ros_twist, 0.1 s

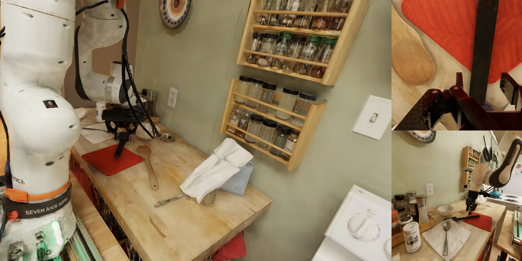R 352 296 63, 11 10 -99, -81 59 -4, 51. Camera -83 -518 522, 69 62 -37, 71 -68 19

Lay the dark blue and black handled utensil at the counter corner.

twist: {linear: {x: 0.004, y: 0.007, z: -0.048}, angular: {x: 0.02, y: -0.01, z: -0.02}}
gripper: {position: 0.052}
